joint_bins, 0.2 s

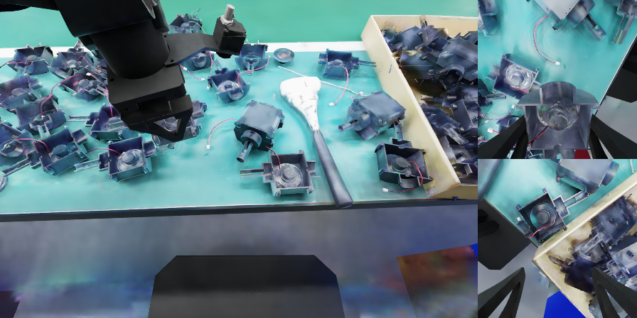R joints -123 82 117 -136 -96 -4 82, 366 -289 106, 12 10 -99, 76 -65 2, 75. L joints 115 -38 -114 130 104 15 -68, 412 117 97, 5 -5 -100, -95 -32 -3, 58. Torso joints 180. Base. Camera 219 27 316, 51 -1 -86, 0 -100 0

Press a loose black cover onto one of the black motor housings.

125 149 128 137 132 137 136 194 128 130 130 136 132 141 131 43 128 128 128 128
